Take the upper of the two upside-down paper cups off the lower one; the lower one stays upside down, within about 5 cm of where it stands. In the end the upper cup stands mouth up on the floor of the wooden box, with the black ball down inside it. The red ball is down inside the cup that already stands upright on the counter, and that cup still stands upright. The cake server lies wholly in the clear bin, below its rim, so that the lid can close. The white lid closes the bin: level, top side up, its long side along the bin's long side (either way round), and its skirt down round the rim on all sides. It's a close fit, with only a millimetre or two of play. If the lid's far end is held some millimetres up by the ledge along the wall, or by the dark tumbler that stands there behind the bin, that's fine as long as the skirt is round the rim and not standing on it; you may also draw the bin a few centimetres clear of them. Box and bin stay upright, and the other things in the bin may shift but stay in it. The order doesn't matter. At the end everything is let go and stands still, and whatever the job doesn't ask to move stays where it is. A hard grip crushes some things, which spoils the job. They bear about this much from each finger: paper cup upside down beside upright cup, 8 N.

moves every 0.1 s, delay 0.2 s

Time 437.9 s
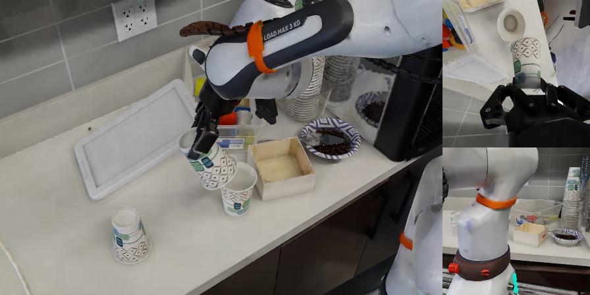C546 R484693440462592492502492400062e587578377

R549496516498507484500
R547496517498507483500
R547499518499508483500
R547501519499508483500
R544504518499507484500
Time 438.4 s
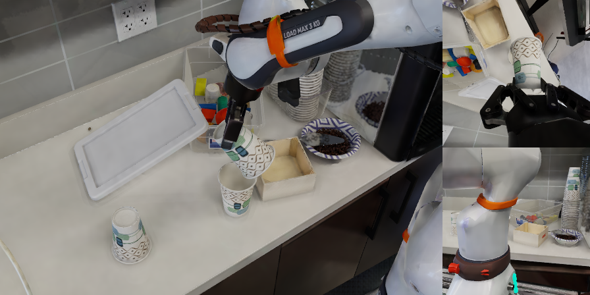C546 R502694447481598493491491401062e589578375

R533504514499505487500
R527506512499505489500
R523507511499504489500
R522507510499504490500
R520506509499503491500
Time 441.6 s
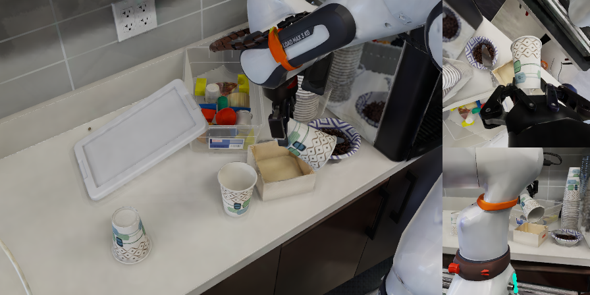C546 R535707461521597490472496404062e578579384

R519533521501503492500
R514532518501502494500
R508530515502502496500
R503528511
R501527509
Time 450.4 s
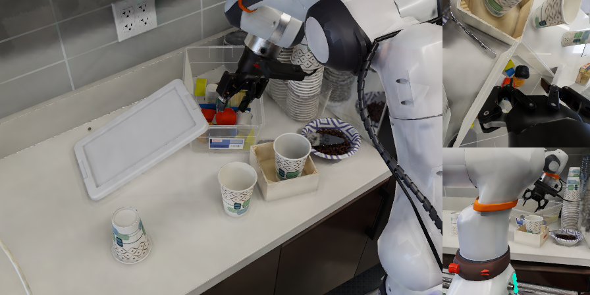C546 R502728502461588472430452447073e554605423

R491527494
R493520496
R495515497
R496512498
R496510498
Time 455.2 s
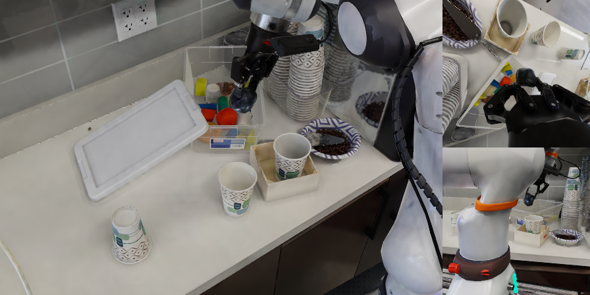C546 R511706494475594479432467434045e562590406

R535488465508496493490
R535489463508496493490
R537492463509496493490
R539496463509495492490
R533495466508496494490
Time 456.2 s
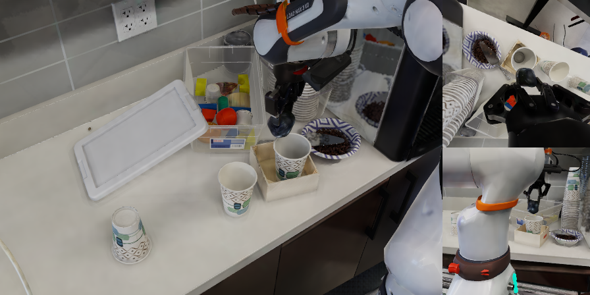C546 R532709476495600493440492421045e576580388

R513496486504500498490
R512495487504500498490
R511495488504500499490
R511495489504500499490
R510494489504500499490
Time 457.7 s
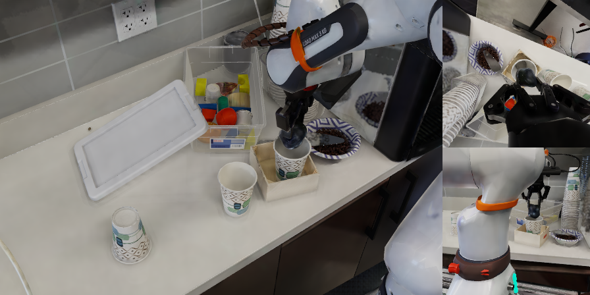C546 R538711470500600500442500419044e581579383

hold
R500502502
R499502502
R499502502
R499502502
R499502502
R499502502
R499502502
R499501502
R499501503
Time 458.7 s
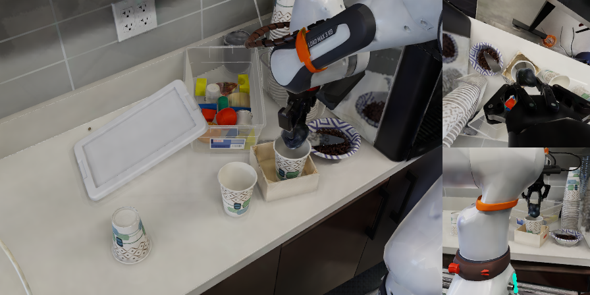C546 R539710469500600500441500419044e583579381

R499500503
R500500502
hold
hold
hold
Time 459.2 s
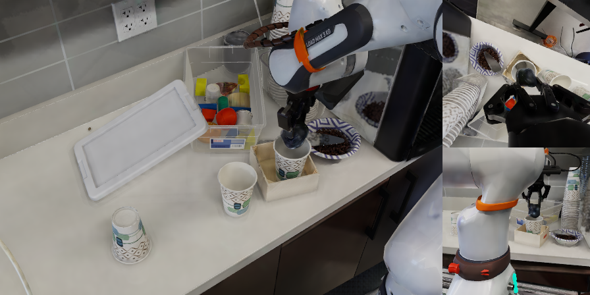C546 R539710470500600500441500419044e582579382

hold
R502503498
R504507497
R504517497
R503524497
R502524497
R501524497
R500520498
R499517498
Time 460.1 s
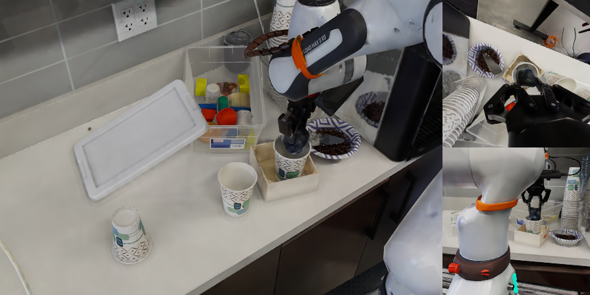C546 R540715470502600500441501419044e579579384

R499515498
R499513497
R498510497
R498510496
R498510496
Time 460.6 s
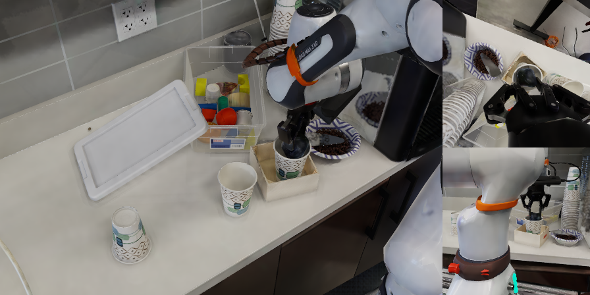C546 R540721470502600500441501419044e576580388

R498510496
R498508496
R498505496
R497503496500499502514
R497501496500499502511
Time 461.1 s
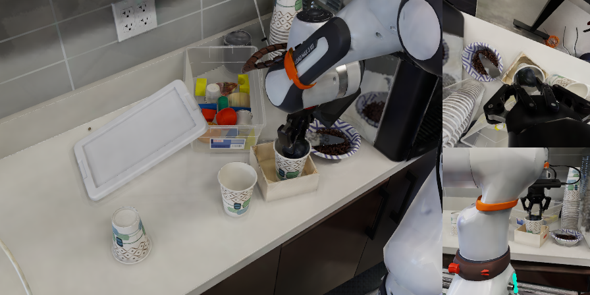C546 R541724470502600500441501419044e574581390

R497501496500499502511
R497501496500499502505
R497501496
R498501496
R500500497
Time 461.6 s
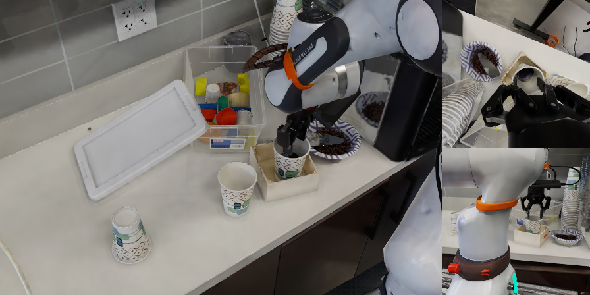C546 R540724470501600500441500419055e574581390

R501500498
hold
hold
hold
R500498500
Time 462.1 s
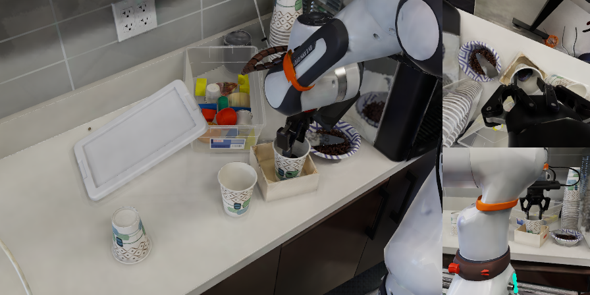C546 R540725469500600500442500419055e574581390

R500498500
R499498500
hold
hold
hold
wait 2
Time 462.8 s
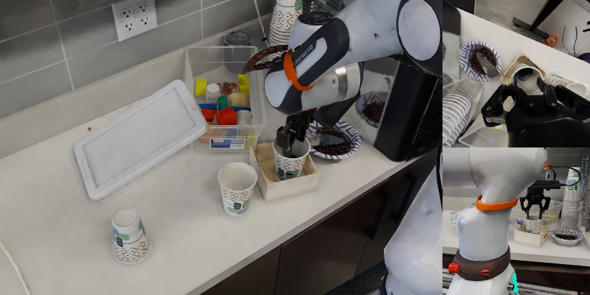C546 R540724470500600500442500419055e575581389

hold
R499483501500500500519
R498465502500499500519
R489465514500496500517
R481471526500493499506
R477483534500491498500
R474496539499489497500
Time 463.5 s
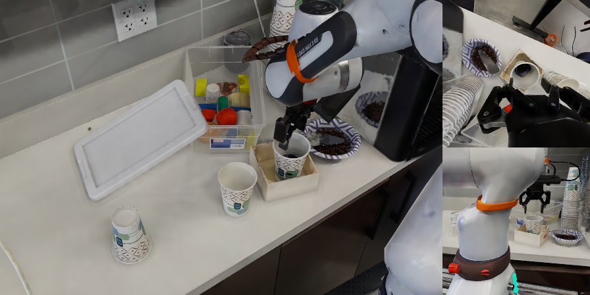C546 R538718471498600501443499418075e577580387

R472505543498488497500
R470511545498488497500
R468513547498488496500
R466513547498488496500
R466513547498488497500
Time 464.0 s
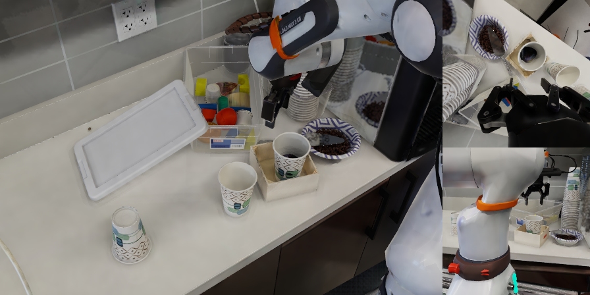C546 R529712483497600502455500411074e572582391

R465513547498488497500
R466513547498488497500
R467513547497489497500
R467514547497489498500
R468514547497489498500
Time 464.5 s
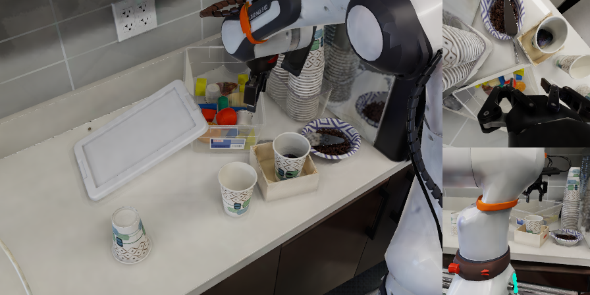C546 R517713497498600502468502405074e561588402

R471515544497489498500
R476515536497491498500
R481521528497494499500
R485525521498496499500
R489527517498497499500
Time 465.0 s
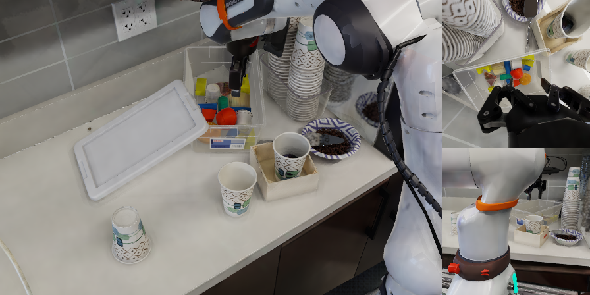C546 R508713510499600502481502402074e554596411

R491527513497497499500
R492524512498498499500
R493522511498498500500
R493521510
R493521510
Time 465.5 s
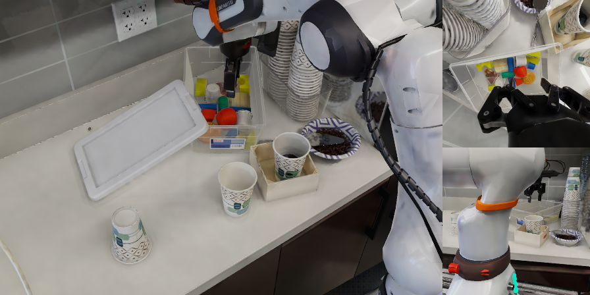C546 R505718514500600502484502401074e550601415

R493521510498498500500
R494519509
R495517507
R496515506
R497513504
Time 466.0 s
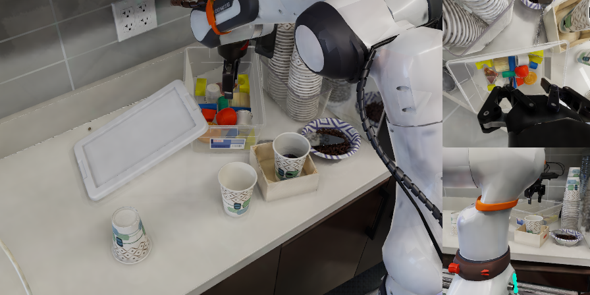C546 R503721516500600502486501401074e549603417

R497512504
R497512503
R498512503
R499509502
R499505501
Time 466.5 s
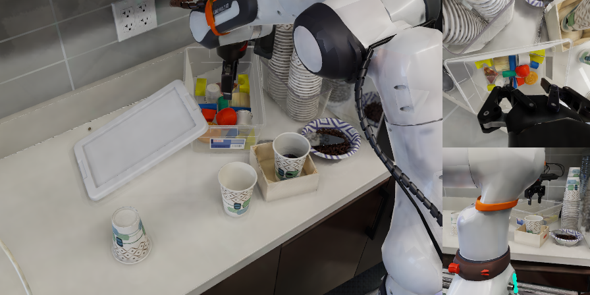C546 R503722516500600501487501401074e549605418

hold
R499497499
R500497499
R501497499
R501498498
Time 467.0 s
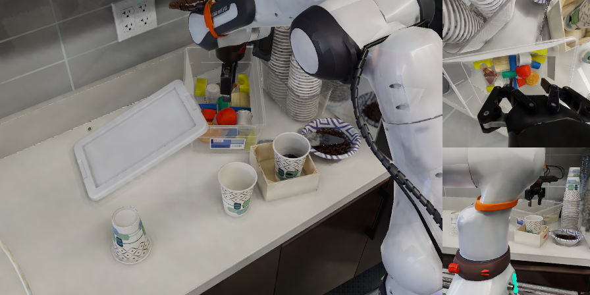C546 R502725517500600500487500401074e548607420

R502499498
R502499498
R502499498
R502499498
R502499498
R502499498
R502499498
R502499498
R501499498
R501499499
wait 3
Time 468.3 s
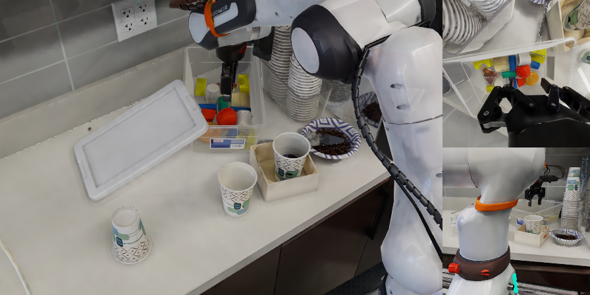C546 R502724517500600500487500401074e548606420

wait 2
R499510499
R498519498
R497529499
R495537501
R494541504
R494540505
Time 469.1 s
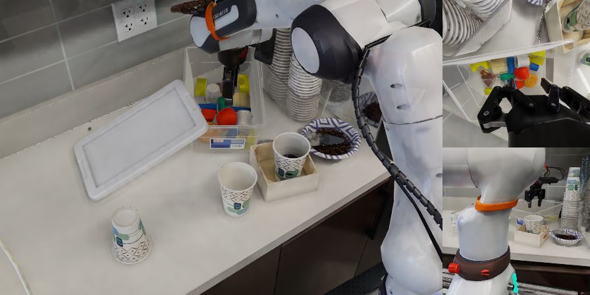C546 R504727515500600499486499401074e548607420

R494533507
R494528507
R493522508
R493519508
R493517508
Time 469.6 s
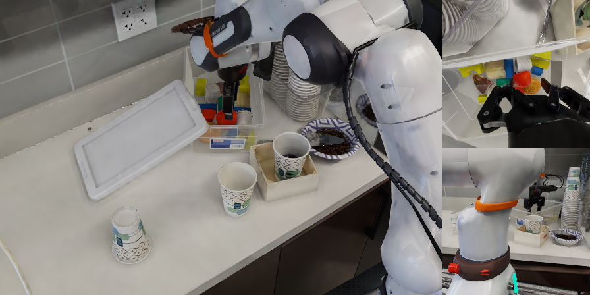C546 R504738514501600499486499401074e546611423

R493517508
R493517508
R493517508
R493515509
R493513509
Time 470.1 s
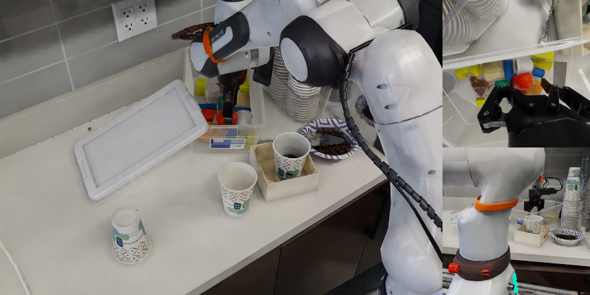C546 R504742514501600499486499401074e545613424

R493511509
R492509509
R492508509501500501460
R492508509501500501460
R492508509501500501460
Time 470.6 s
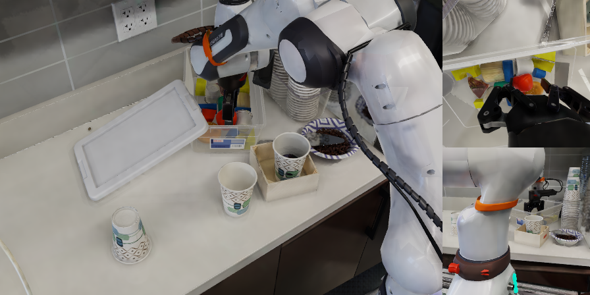C546 R504743514501600499486499401073e545614424

R493508508501500501460
R496508506501500501460
R498506504500500501460
R500505502500500500460
R500505500500500500460
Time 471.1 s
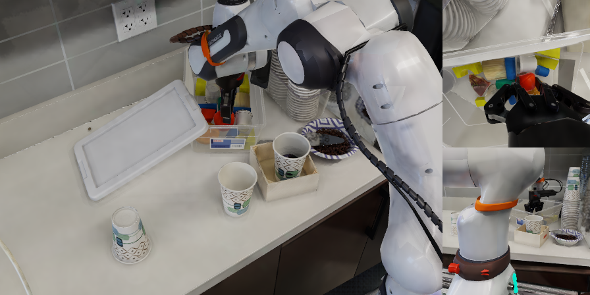C546 R502744516500600500487500401042e544615425

R501505499
R501505499
R501505499
R501505499
R501505499
R501505499
R501505499
R501505498
R501505498
R501505498
R501505498
R501505498
R501485498
R501465498
R502443498
R503424496
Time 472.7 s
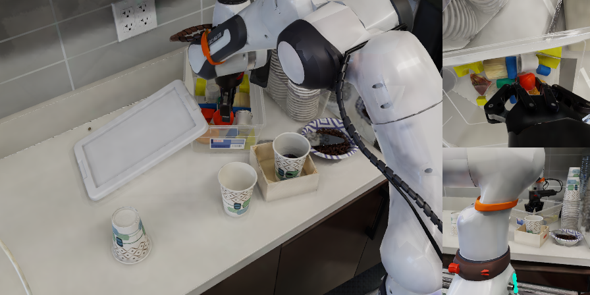C546 R501743517499600500486500401042e545615425

R506409492
R509426490
R510426487499500497490
R512445473499500496490
R513456460499500496490
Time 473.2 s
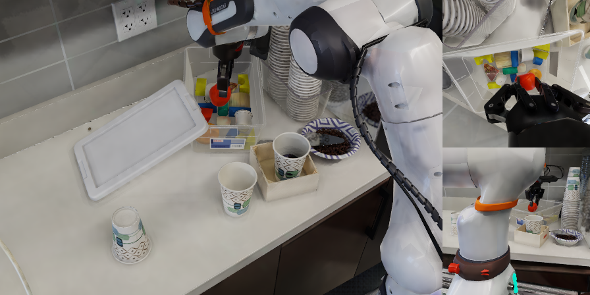C546 R499722519496600501487500401041e548607421

R515465448499501496490
R517475439499501496490
R519481434499501496490
R520486433500501496490
R519488445501501497490
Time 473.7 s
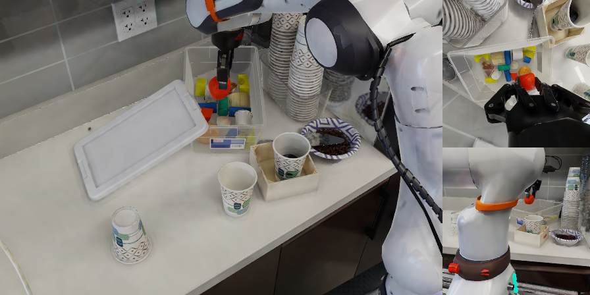C546 R499711509497600499489499401041e552598413

R518489446502501498490
R518490445
R519490441
R517490448
R516489447
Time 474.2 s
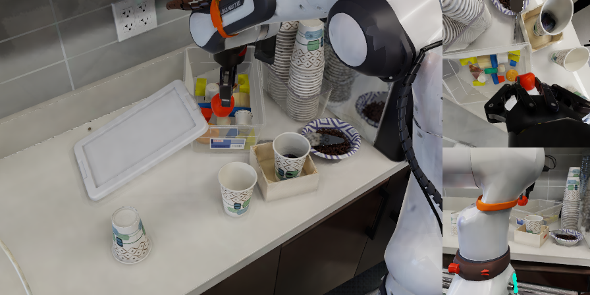C546 R501710493499600498489498401040e557590403

R516489445
R516489441
R515490449
R515489448502500499490
R515490447
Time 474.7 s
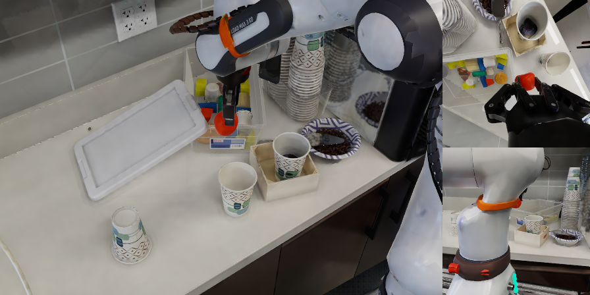C546 R503710477499600498489498401040e563585394

R515491445
R514491450
R514493455
R514495462
R514497467
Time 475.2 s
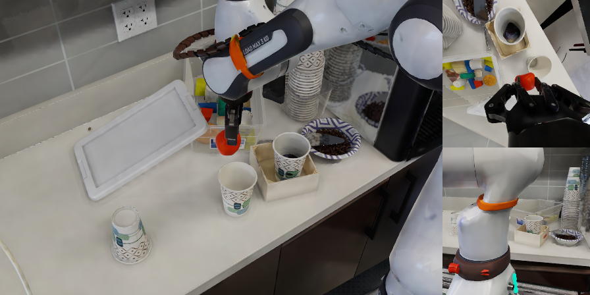C546 R504709462500600498490498401040e569581386

R513498472
R511497475
R510496478
R510496480
R510496481
